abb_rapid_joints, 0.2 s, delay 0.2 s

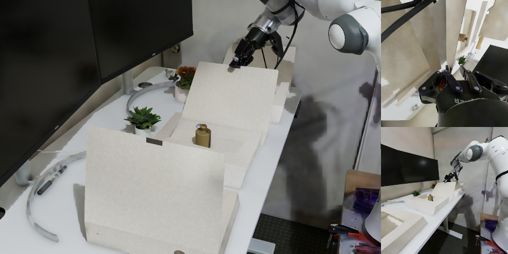R joints -31 29 -19 -81 56 87 -43, 592 -319 174, 39 66 -64, 6 68 73, 41. Camera 242 1088 745, 30 -81 -50, -94 -35 1
MoveAbsJ [-31.5,29.0,-18.8,-80.7,55.9,87.4,-43.1], vmax, fine, tool0;
g_MoveTo 40.7;

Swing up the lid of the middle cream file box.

MoveAbsJ [-30.8,30.0,-19.0,-80.5,55.4,88.6,-42.3], vmax, fine, tool0;
g_MoveTo 40.5;
